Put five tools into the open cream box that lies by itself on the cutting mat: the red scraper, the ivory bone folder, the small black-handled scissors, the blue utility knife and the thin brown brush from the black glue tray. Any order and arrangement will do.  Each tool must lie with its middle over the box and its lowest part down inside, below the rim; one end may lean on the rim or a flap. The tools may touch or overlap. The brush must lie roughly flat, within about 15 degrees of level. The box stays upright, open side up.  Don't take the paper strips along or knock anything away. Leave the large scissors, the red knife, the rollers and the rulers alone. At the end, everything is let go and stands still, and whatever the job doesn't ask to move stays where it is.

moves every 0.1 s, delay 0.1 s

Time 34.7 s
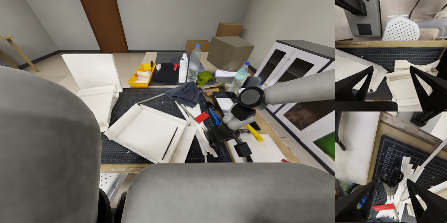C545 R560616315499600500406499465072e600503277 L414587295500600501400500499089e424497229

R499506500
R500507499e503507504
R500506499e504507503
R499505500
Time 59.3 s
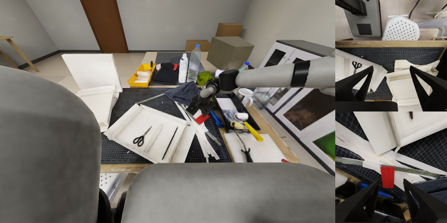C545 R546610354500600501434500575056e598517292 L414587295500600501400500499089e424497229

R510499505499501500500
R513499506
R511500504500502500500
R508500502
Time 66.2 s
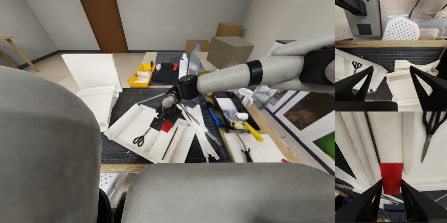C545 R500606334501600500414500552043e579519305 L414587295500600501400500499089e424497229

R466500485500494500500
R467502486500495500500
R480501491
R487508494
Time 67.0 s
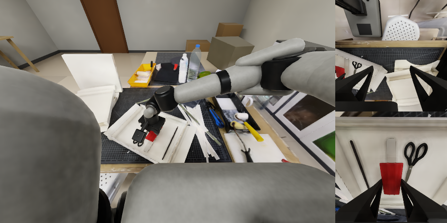C545 R484612326500600500410500543043e565526310 L414587295500600501400500499089e424497229

R499508501
R499510500
R499508500
R499506501
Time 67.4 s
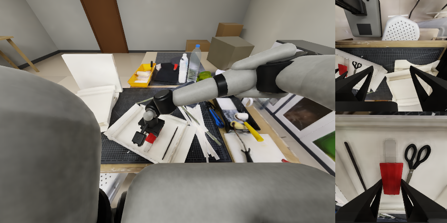C545 R483615326500600500410500543043e564528311 L414587295500600501400500499089e424497229

R499505500
R499504500
R499504500
R500505501
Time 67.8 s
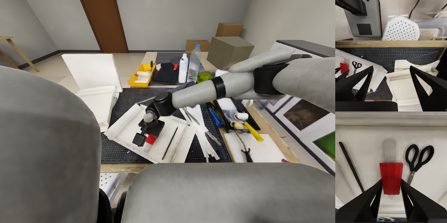C545 R483618326500600500410500543043e564529311 L414587295500600501400500499089e424497229

R499503501
hold
hold
hold
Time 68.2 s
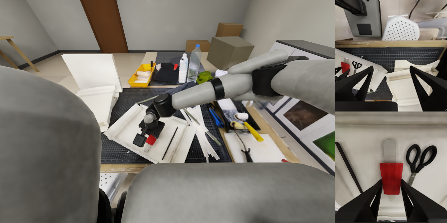C545 R483619326500600500410500543043e563530311 L414587295500600501400500499089e424497229

hold
R500499501500500500514
R500499500500500500514
R500499500500500500509
hold
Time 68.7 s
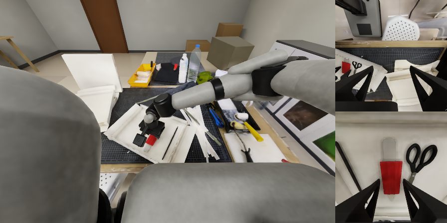C545 R483619326500600500410500543055e564529311 L414587295500600501400500499089e424497229

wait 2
R505478502
R510456505
R522461513500497499500
R533480517500495498500
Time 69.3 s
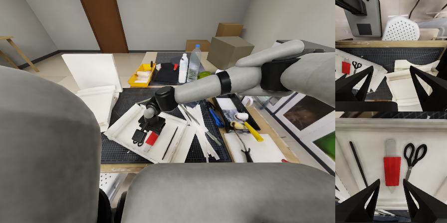C545 R484609327499600500409499542055e567525310 L414587295500600501400500499089e424497229

R540496515499495497500
R538498516500495498500
R536498516500494498500
R536499517500494498500
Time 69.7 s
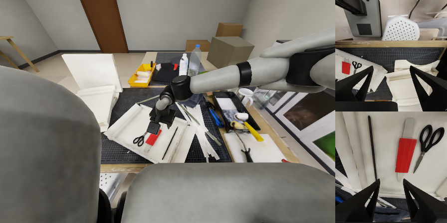C545 R497607332500600499406501533055e576520306 L414587295500600501400500499089e424497229

R537498519501495498500
R537498518501495498500
R536498518500495498500
R535497518500495498500
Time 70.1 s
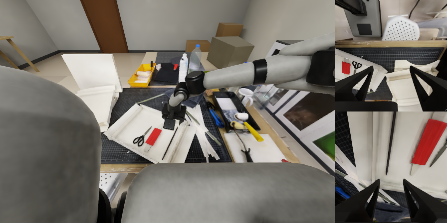C545 R510607338503600499403503524055e583519303 L414587295500600501400500499089e424497229

R535497518500495499500
R534497517500494499500
R535497518501495499500
R534498517500495499500
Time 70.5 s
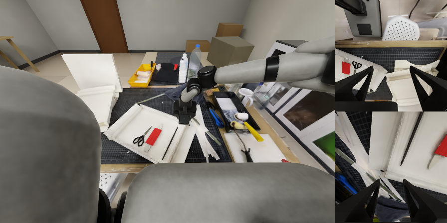C545 R524607345506600500401506515055e588518300 L414587295500600501400500499089e424497229

R534498516500495499500
R534498516500495499500
R534498515500494499500
R534498516500494499500e509506498
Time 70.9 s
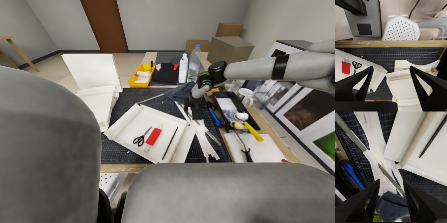C545 R538607352507600501400507505055e591518299 L414587295500600501400500499089e424497229

R534499515499495499500e508507499
R535500514499495499500
R535500514500495499500
R533498515500495499500
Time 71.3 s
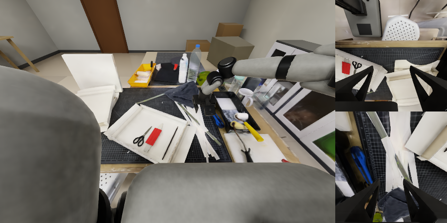C545 R550607358509600501400509497055e593521299 L414587295500600501400500499089e424497229

R521499508
R517500506499497500500
R518499507499495500500
R521499509500497499500
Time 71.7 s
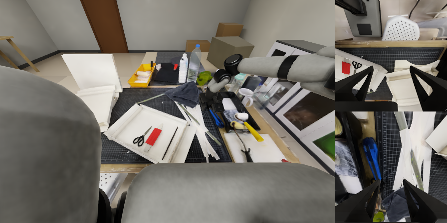C545 R561606363510600502401510490055e593523299 L414587295500600501400500499089e424497229

R511499504
R507499503499498500500
R509498504
R510498504500498500500
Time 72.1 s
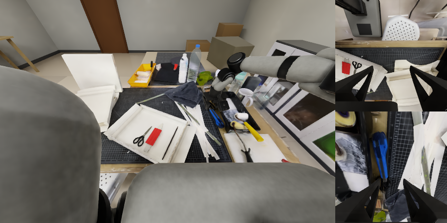C545 R565606365511599502401511488055e593524300 L414587295500600501400500499089e424497229

R508499503
R507499502
R506499501499499500500
R505499501
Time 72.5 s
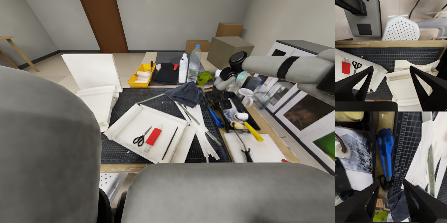C545 R568606366511599502402511486055e593525300 L414587295500600501400500499089e424497229

R505499502500499500500
R504499502
R503498501
R502498500
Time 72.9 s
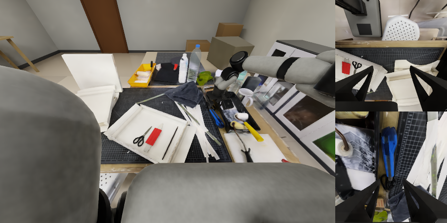C545 R570607367511599502402511485055e593526301 L414587295500600501400500499089e424497229

hold
R500498500
R500498500
R500498500
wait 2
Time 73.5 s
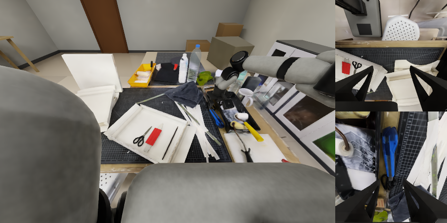C545 R570606367511599502402511485055e593527301 L414587295500600501400500499089e424497229

hold
R502508500500500499495
R503518500500501498495
R502524498500501499494
R501520499500501499494
R501514500500501499494
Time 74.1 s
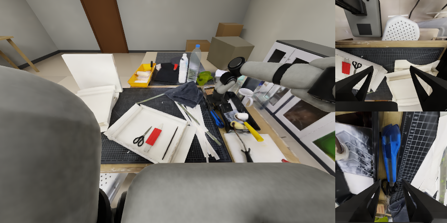C545 R571613367513599501402513485048e594530301 L414587295500600501400500499089e424497229

R499506502501500500494
R499505502501500500495
R501507501
R501507501
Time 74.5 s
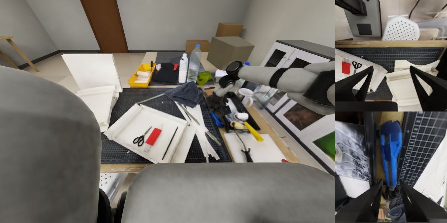C545 R572617367514599502402514485040e594532302 L414587295500600501400500499089e424497229

R499505501
R499504501
R500505501
R500505502
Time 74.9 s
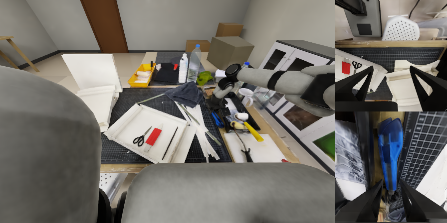C545 R572619367514599502402514485040e594534302 L414587295500600501400500499089e424497229

R500504502
R500502501e497496501
Re498495501
hold
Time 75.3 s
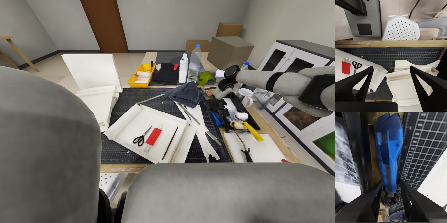C545 R572621367513599502402513485040e593535302 L414587295500600501400500499089e424497229

hold
hold
hold
R500499501500500500460
R500499500500500500460
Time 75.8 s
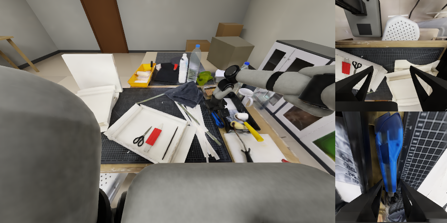C545 R572621367513599502402513486032e593534302 L414587295500600501400500499089e424497229

R500499500500500500468
R500499500500500500469
R500499500500500500469
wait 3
R490477500
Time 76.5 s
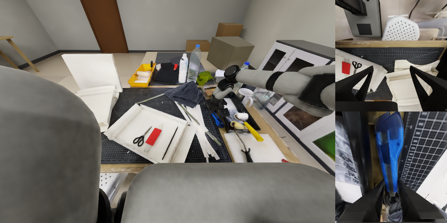C545 R572621367513599502402513486032e593533302 L414587295500600501400500499089e424497229

R480456500
R472448500502501500490
R467453498503501500490
R468474488501504500490
